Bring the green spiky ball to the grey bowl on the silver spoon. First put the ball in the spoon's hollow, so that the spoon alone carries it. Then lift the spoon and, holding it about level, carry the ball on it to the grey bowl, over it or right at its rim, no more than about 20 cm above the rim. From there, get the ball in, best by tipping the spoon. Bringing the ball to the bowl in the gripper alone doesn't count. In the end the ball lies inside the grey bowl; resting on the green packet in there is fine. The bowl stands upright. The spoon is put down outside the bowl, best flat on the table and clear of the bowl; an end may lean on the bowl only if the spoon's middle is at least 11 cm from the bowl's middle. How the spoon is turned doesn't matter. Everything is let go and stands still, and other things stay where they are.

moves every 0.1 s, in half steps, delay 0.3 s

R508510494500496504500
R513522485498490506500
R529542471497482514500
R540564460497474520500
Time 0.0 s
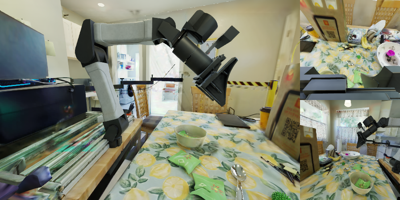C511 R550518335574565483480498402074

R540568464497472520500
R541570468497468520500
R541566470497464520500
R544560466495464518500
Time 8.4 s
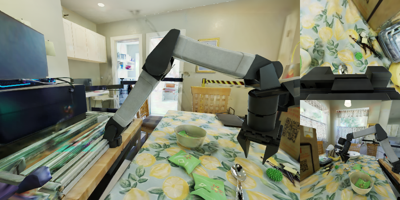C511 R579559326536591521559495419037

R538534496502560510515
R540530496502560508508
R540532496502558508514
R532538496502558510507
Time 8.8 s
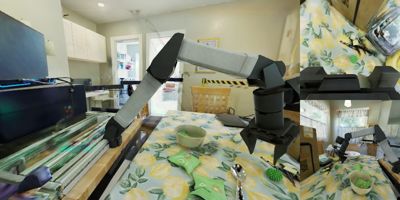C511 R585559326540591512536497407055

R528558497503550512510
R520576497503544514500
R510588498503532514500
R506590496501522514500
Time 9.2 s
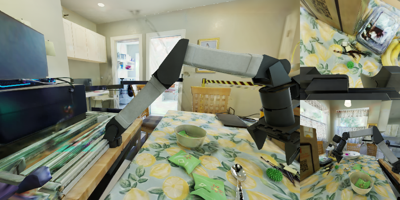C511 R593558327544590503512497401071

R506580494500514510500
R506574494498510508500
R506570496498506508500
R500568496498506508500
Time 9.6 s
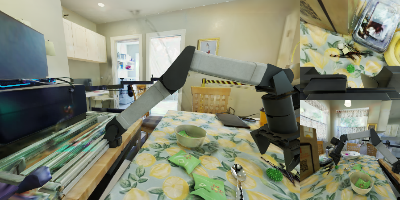C511 R594564327542591499501498400073

R496572498500504510500
R494576498501504512500
R494576498501504512500
R494574498501504512500
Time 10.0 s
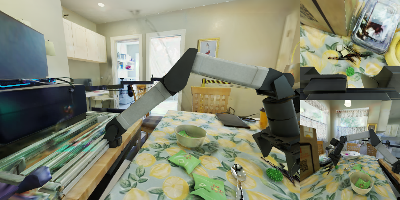C511 R596566327543590498500498400073

R492570498501504512500
R490564498501504512500
R488562499501504512500
R488562499501504514500
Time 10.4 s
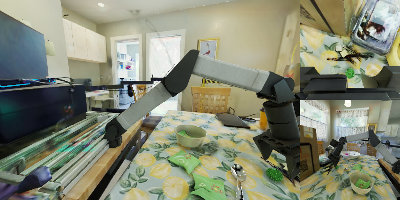C511 R597568327543590498500498400073

R486562501501504514500
R486556501501502512500
R490532500500502508500
R498506500
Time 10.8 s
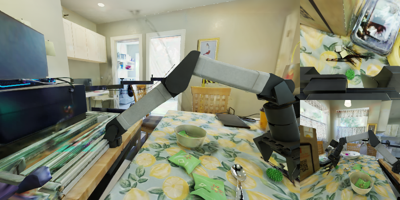C511 R597572327542591498499498400073

R506490498
R506488498
R506488498
R506490498
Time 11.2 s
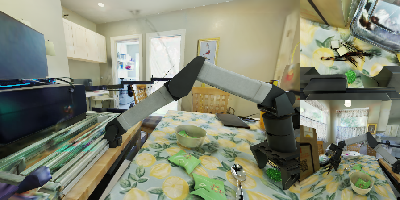C511 R595577327537593498498498400073

R506490500
R506490500
R506490500
R504492500
R500496500
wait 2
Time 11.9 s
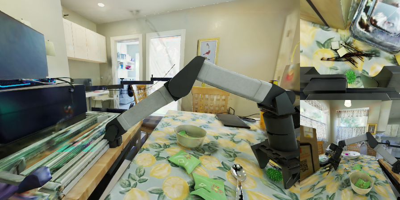C511 R596576326539592497498498400073

R498500500500500500460
R498500500500500500460
R498500500500500500460
R498500500500500500476
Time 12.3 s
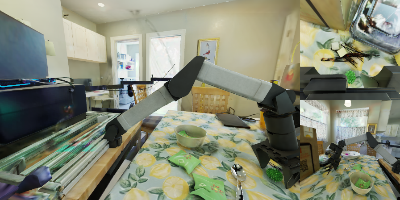C511 R596576326539592497498498400061

R498500500500500500492
R498500502500500500493
R498500500500500500493
R494486500500496500490
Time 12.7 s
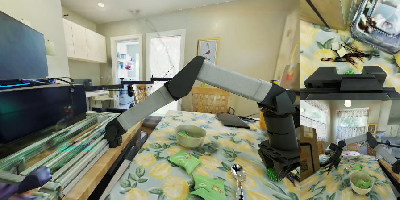C511 R596576326539592497498498400022

R492470502500494500490
R482448503498484500504
R474426501498474500500
R462426502498460500500
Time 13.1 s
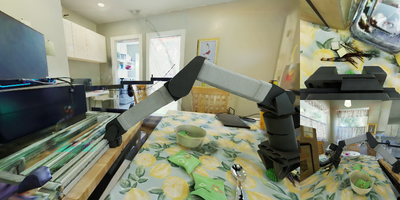C511 R596576327538592497498498400022

R456438504498452498500
R448462504500444500500
R446482501500442502500
R448492496500440502500
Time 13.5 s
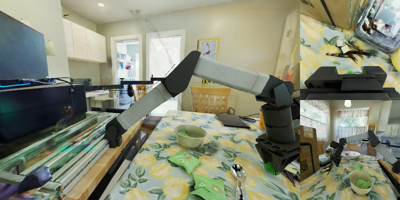C511 R592568328539592502513497401022

R448492496498438500500
R450484498498436498500
R454478500498436496500
R458476500500436494500
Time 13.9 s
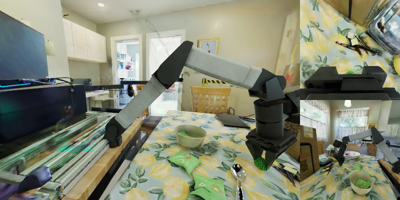C511 R583569328534593512538498408022

R456478500500436494500
R456488500500440496500
R458496502500444498500
R472506503500458498500
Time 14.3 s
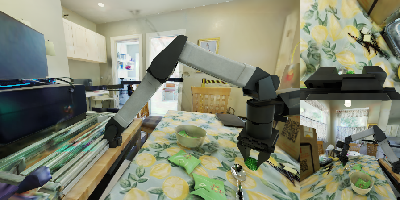C511 R576567328529593521563498423022

R484512505502472496500
R494512504502482496500
R500508502502488494500
R508500500502490492500
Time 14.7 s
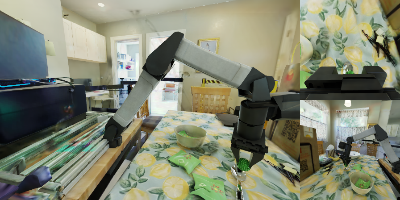C511 R571570329523594527578499438022

R510502500502492492500
R510504500502494494500
R510510500500496494500
R508508500
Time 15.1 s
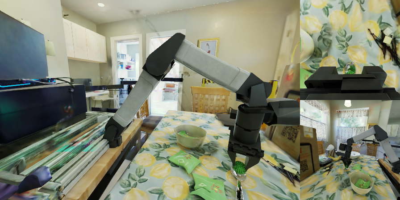C511 R570572329522593529581499441022

R506506500
R506500498
R506500498
R504500498
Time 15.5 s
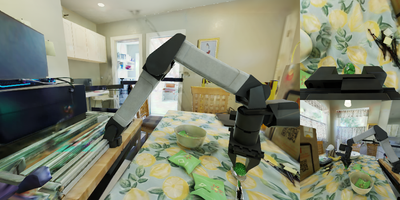C511 R570573329523593528581498442022

R504500498
hold
hold
hold
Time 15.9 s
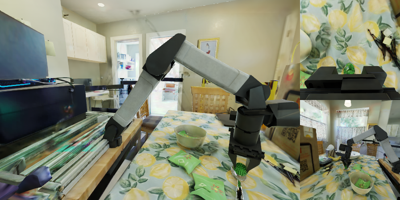C511 R571573329523593528581497442022

R502500502502500500533
R502500502502500500533
R502500500502500500523
hold
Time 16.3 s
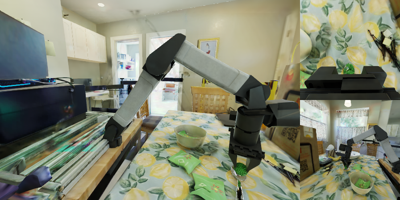C511 R571573329524593529582497443031

hold
hold
hold
R493498488
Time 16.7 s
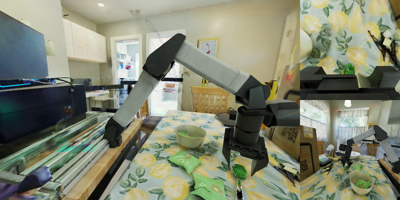C511 R571573329524592530582497443055

R487496481
R472496463
R460496452498500504500
R462498464
R459500470500498504489
R463502478500496502489
R463500478
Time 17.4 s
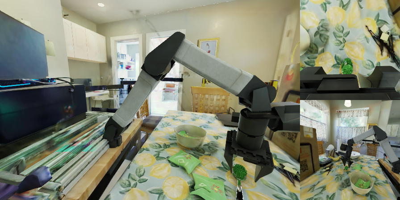C511 R568574322524593529581497441055

R471494481
R477492483498498498493
R481492489498498498495
R484494493
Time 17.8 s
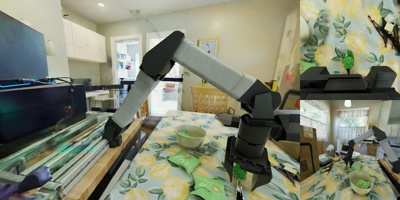C511 R564576318522593530581500442043

R486494491
R485494489
R488496491
R490498492
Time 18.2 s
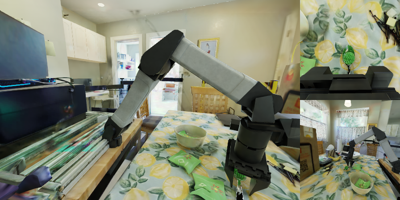C511 R562577316521593530582500442038

R490498494
R492498494
R492498494
R492498494
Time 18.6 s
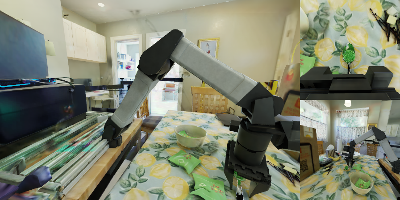C511 R561577315522592531582500443038

R492498494
R492498494
R492498494
R492498494
R492498494
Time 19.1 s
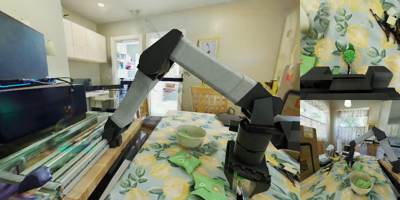C511 R561577315523592531582499443038

R494498496
R496498500
hold
hold
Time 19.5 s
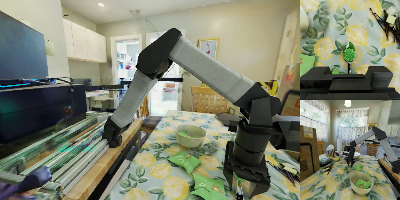C511 R560577314523593530582498443038

R498498502
R500498504
R500498504
R500498504
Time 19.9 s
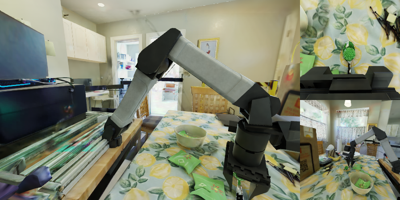C511 R560577314523593529582498443038

R502498504
R504498504
R504498502
R504498502
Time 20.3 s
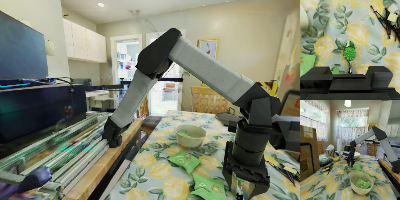C511 R560577314522593529582499443038

R504498502
R504498502
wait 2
R502498500500500498462
R502498500500500498462
R502498500500500498476
R502498502500500500490
R502500500500500500490
R502498500500500500490
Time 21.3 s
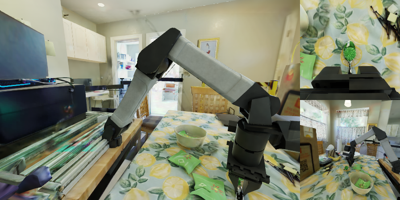C511 R560577314522593529582499443011

R502492500
R502484502
R500462504500498500490
R498440508500496498490
R497414518500492496490
R495398526500488496490
R484406551500478498490
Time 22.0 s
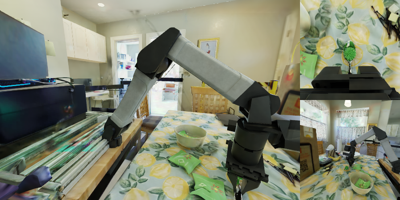C511 R559575315521593530582500443011

R475422569500470502490
R462452586502464504490
R456478592502462506490
R454498580502466508490
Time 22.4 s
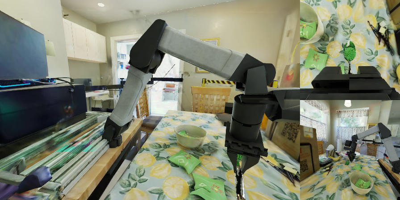C511 R558559319523593530586495449011

R456506578502466510490
R461506572502468506490
R465504568502468504490
R472502549502476502490
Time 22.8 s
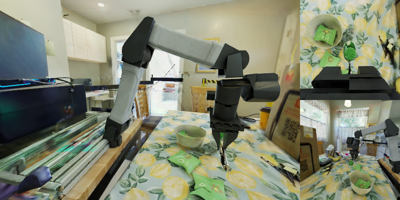C511 R553555333516593533594497465011

R480502541500480502490
R484506535500484502490
R482508535500484502490
R483506531500484502490
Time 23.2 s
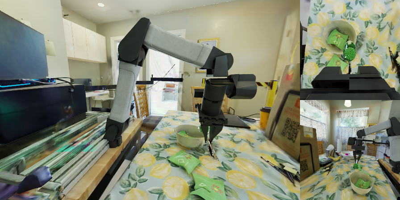C511 R549554342511593536597497478011

R487504525500486502490
R491504518500490502490
R489506519500490502490
R487508519500490504490
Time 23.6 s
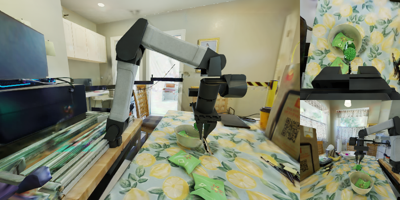C511 R547554347508593536599497485011

R487508521500490504490
R489506519500492504490
R489506513500494504490
R490506506
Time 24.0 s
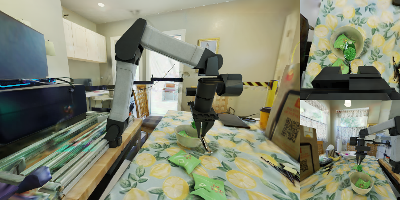C511 R546554349507593537599497488011

R492508502
R492508502
R492508502
R494508502
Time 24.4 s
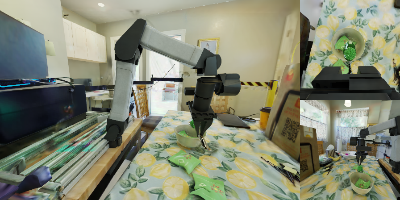C511 R546554350506593537599497490011

R496506502
R496504502
R498504502
R498504500
hold
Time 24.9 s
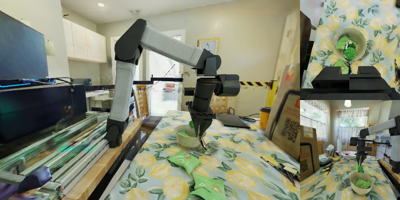C511 R545554351505593537600498491011

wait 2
R502502500492498500490
R504500500484498501490
R506500500470496501490
R510496496458496502490
R514494489452498500490
R517490481448500498490
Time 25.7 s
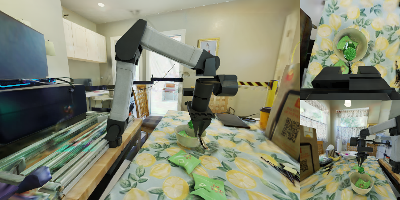C511 R545555352503595533600499495011

R521488477446502499490
R523486477446502499490
R523478483446502497490
R519470487444502495490
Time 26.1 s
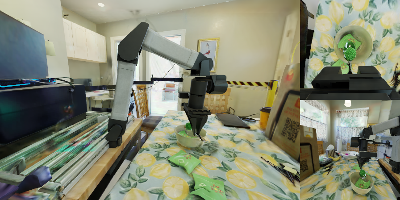C511 R545554354500599511600500502011

R518462489444502493490
R518458491444502493490
R518456489444502493490
R516456489444502493490
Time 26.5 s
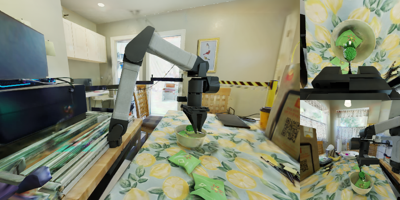C511 R546552355500599487600501508011

R514458489450502492490
R511462487456504492490
R511470485468506492490
R511476483480506493490
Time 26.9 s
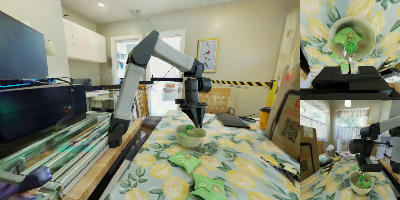C511 R548547357503593464599501512011

R511482485488506493490
R512486489492504492490
R514488493494504492490
R514490493494504492490
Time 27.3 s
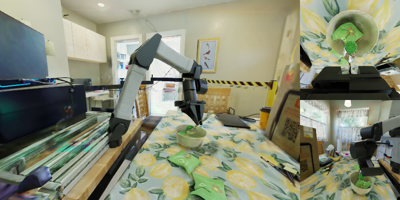C511 R548545357504589454599502511011

R512492495496504494490
R508496498
hold
hold
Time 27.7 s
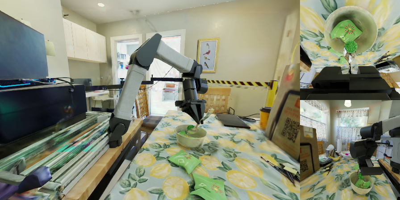C511 R549543356506588452599499510011

hold
hold
hold
hold
